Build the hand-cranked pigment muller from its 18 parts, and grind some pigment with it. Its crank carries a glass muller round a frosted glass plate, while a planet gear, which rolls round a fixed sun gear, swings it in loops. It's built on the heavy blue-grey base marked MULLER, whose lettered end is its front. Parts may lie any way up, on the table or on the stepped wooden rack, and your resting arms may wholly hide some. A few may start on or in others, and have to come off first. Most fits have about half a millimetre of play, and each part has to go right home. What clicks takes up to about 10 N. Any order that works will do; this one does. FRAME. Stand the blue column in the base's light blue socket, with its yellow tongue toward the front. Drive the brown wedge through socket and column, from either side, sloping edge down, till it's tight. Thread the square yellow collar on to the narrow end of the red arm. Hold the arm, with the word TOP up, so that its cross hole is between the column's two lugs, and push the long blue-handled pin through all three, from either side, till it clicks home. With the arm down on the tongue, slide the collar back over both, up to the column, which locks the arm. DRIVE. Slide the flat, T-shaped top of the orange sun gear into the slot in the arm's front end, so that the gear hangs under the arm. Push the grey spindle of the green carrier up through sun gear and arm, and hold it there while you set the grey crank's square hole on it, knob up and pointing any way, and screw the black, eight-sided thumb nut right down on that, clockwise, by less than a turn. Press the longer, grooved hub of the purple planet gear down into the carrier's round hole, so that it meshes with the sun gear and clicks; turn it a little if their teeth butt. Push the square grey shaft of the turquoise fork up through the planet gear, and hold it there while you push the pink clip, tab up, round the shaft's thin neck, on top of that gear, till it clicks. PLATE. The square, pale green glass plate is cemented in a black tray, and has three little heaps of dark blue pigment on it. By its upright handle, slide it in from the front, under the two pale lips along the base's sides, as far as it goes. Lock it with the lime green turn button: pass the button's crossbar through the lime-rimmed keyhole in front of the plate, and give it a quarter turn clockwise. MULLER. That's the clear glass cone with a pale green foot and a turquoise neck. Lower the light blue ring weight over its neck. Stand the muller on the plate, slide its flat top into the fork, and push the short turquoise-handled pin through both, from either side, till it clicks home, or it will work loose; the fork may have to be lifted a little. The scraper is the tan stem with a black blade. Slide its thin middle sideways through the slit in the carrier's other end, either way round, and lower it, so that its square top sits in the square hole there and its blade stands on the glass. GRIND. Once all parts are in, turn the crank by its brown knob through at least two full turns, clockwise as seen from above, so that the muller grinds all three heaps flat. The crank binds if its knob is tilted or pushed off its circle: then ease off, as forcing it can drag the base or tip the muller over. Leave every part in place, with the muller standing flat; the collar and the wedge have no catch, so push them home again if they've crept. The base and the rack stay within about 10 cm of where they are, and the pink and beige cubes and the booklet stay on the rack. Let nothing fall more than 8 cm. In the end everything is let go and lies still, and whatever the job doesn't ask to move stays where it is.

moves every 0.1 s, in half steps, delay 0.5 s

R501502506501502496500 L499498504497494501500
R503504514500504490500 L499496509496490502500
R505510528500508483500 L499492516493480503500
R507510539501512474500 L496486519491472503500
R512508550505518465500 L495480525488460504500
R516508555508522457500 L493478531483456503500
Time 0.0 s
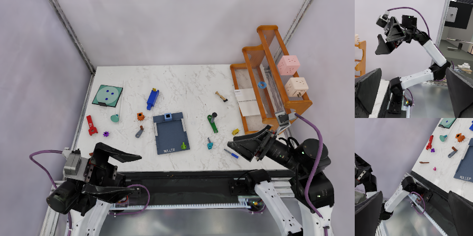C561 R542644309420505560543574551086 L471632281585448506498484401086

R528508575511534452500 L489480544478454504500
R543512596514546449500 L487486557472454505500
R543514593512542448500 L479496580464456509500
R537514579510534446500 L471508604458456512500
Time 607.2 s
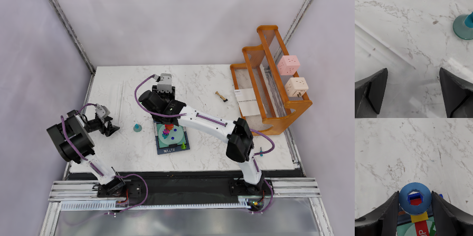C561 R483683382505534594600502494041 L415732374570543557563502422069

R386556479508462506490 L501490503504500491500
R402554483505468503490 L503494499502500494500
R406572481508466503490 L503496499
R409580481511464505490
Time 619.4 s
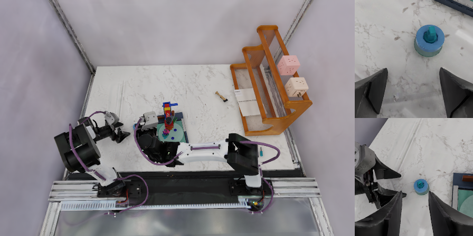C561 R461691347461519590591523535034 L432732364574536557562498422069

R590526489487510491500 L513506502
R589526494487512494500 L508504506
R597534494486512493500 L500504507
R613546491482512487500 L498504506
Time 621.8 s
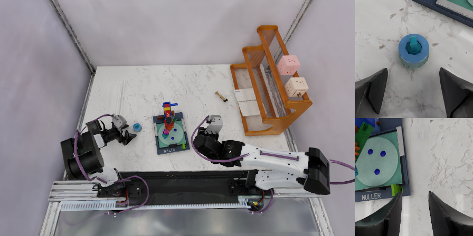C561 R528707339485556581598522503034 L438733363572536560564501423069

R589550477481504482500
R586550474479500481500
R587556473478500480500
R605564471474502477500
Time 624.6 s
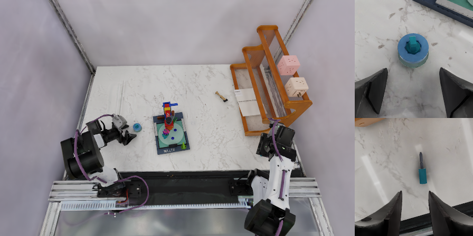C561 R601726329516585551596500470034 L438734363572537559564501423069

R501520496496494502500
R495516497498492503500
R494514498501494503500
R492514497499494504500
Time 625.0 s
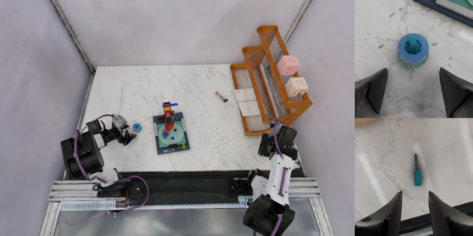C561 R603727329516586549596499471034 L438734363572537559564501423069

R492514497498494503500
R492516494498496503500
R493514493
R495510494
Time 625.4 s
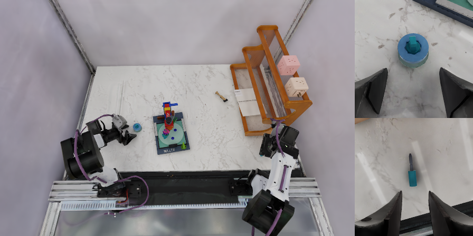C561 R604728329516586548596498471034 L438734363572537559564501423069

R498504499
hold
hold
R502508501497498501500 L507504507
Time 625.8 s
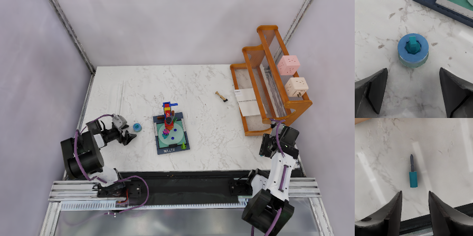C561 R603729328514586548596499473034 L438734363572537559564501423069

R502516504496494502500 L515508513
R504524508496492502500 L521510519
R505526511496492502500 L517508524
R505522513498494499500 L507504529502494504500
R506516516501494498500 L501502530504492505500
R505510513 L497502525504492505500
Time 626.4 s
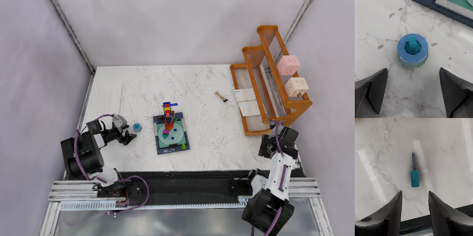C561 R603730328513587548597500474034 L440734363573536558563500422069

R504510512 L497502525504492505500
R503510514 L498504523502492504500
R501514513 L502504526503494502500
R500510510 L498502520503494502500
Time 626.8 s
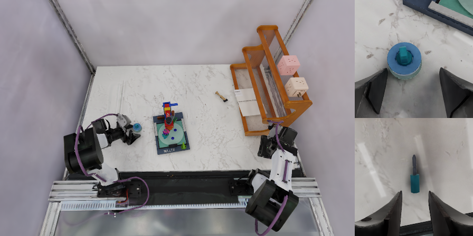C561 R604735329510589544597501477034 L444736365574536556561498421069

R500504510 L496502517502494504500
R500498507 L492502512501492503500
R498498506 L490502510499494504500
R497498505 L492502509501494503500
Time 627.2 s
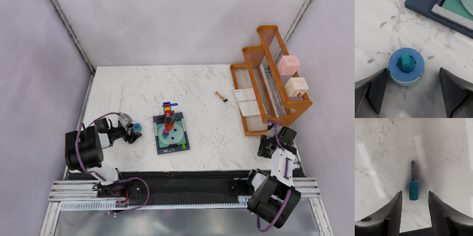C561 R604737330510589545597501477034 L445737367574536557562498421069

R496500502 L492502509502494504500
L492502509502494504500
L494502505
L496502502
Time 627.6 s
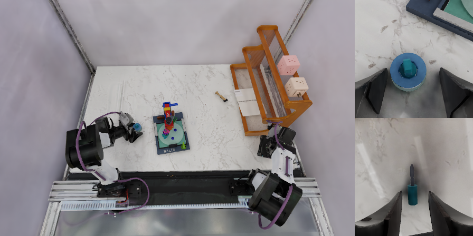C561 R605738331510589545597500477034 L446737367574536557562499422069

hold
R500500500498502499466 L499502502499500502460
R500500500498502499466 L500502500499500502460
R503500499498502499479 L500502500499500502460
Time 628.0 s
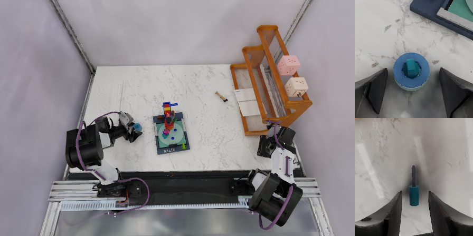C561 R604738331510588546598500478034 L445737368572536559564500423069

R503500499500502500490 L498502499499500502460
R503500499500502500490 L498502499499500502460
R503500499500502500490 L500502500499500502460
hold
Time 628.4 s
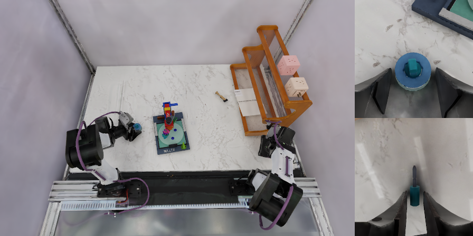C561 R604738331510588546598500479010 L445737368572536560564500423047

hold
hold
hold
R500484500 L500486500
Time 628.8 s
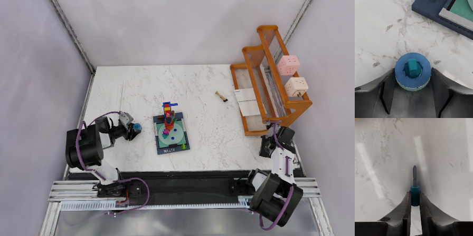C561 R604738331510588546598500479011 L445737368572536560564500423047

R500470500 L500470500
R489452502501496498490 L508454496498502499490
R481434504504492498490 L516438494502506494490
R459424513509486494490 L544434489509512487490
R436426514511480495490 L564434486514518480490
R435442509508482496490 L567444484515518479490
R437460517503486499490 L573454468512520479490
R441476529498490499490 L577452463514520480490
R433480544498488499490 L585446459517522483490
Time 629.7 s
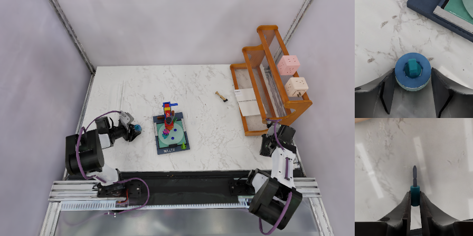C561 R602731332510587548598499481011 L446734366571540558564497424047

R456482535501494498490 L562446475517518485490
R460480550507496497490 L546454479516512491490
R458478564510496500490 L535464481513508499490
R441478578510490500490 L542472468512510504490
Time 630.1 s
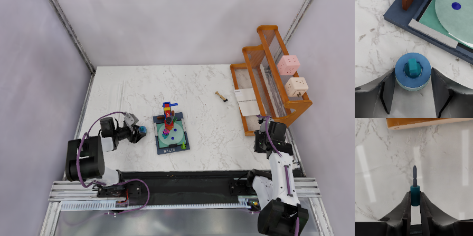C561 R591725335505585552600498495011 L456733360577537552559492419047

R452480569510490500490 L534474472510508502490
R451480571512492501490 L522482479506504502490
R447476573513490502490 L516488484
R432476584512486501490 L517488483503502499490
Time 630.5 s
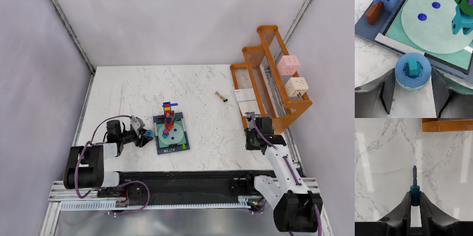C561 R582727339501588548600498502011 L464730354581535547552494415047

R445478572510488502490 L516484487
R445478572510488502490 L512478496505502496490
R443480572510488502490 L508476503506502495490
R425482580510484502490 L508478503507502493490
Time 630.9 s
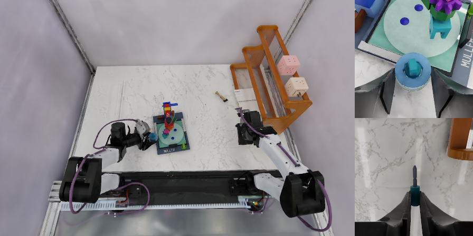C561 R574729346498589545600498509011 L469730350581538545549498413047

R439482567510486502490 L508474506508504491490
R439480567510486502490 L510472507510504492490
R438480569508486503490 L510472507510504492490
R425482577508482503490 L510476507510504492490
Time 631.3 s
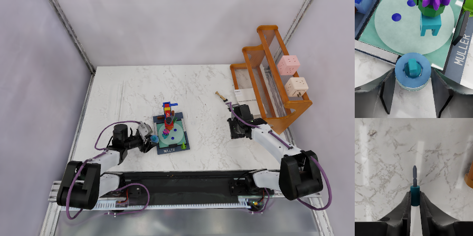C561 R566730354494590544599498516011 L470731347580541544549498413047

R441484561508484503490 L509482504507504493490
R446486553508486503490 L507488500503504495490
R453486547505486503490 L504496498
R447488551505484503490 L502500497
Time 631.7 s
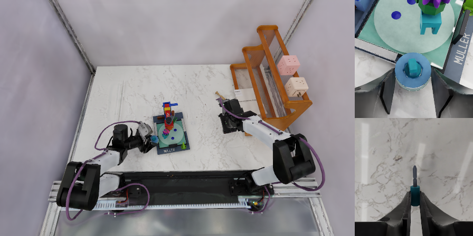C561 R557731362491590543597499523011 L470730347580540545550498413047

R454488541505484503490
R466494528505486503490
R476498517506488502490
R479502517508490503490
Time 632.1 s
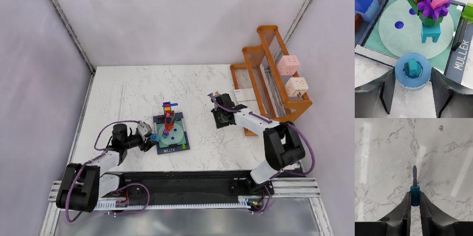C561 R550732369488590543596499528011 L471727348581536545549500413047

R481504516508490503490
R484504513506490502490
R487510505504490501490
R490514500500490500490
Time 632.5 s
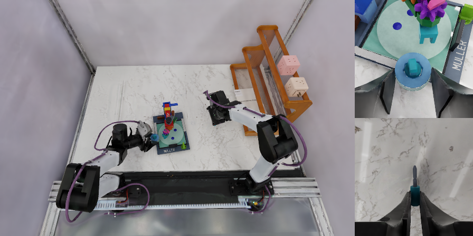C561 R547734373487590542595499530011 L471727348582536545548499412047

R491518499500490500490
R491514496500490500490
R492508497500490500490
R492502497501492498490
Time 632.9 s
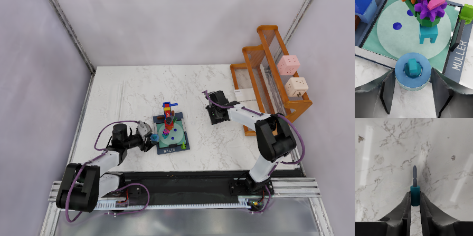C561 R545735375486589544595500530011 L471727348582536545548499412047

R491500499503492499490
R492500497501492498490
R491500496500490500490
R493500495500492500490
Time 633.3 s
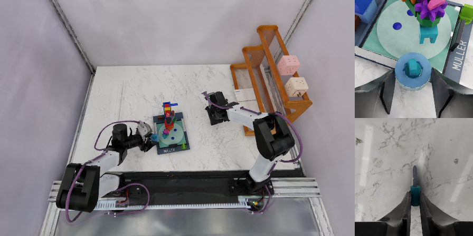C561 R545738375486589544595500531011 L471727348582536545548499412047

R495500497
hold
hold
hold
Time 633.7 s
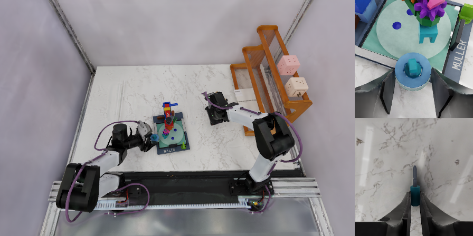C561 R545738375485588544595500532011 L471728348582536544548499412047

hold
hold
R502498501500500500518
R502498501500500500518
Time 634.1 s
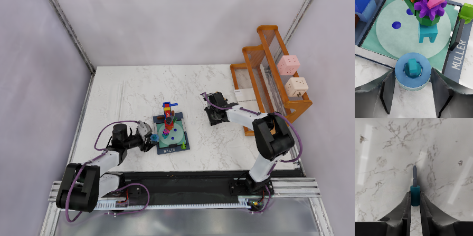C561 R544738375484589544594499534011 L471728348582536544548499412047

R502498501500500500516
hold
hold
hold
hold
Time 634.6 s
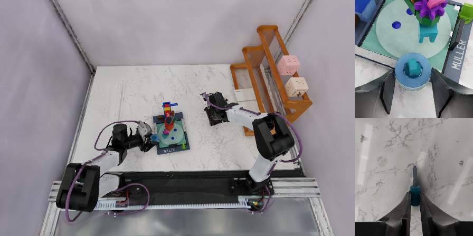C561 R544738375484589544594499535026 L471728348582536544548499412047

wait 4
R500498500506500502500
R500496500509500504500
R501494498519500508500
R501484503528500512500
R501478503540500516500
R497476508548500519500
R495474514554500520500
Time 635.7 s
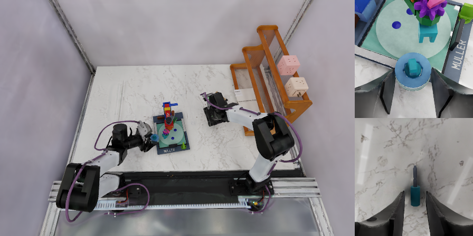C561 R544739374484588544594499535027 L471728348582536544548499412047

R489474519556500522500
R487476522557498523500
R487478522557500523500
R489480519554500520500
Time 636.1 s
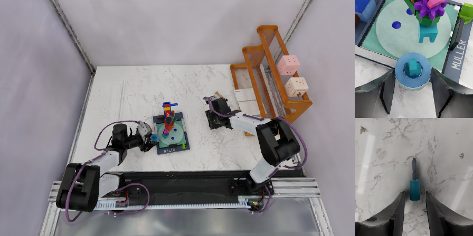C561 R545738372479581555594500535027 L471728348582536544548499412047

R491482516546500518500
R491482516539500515500
R491484516531502512500
R492486512521502508500
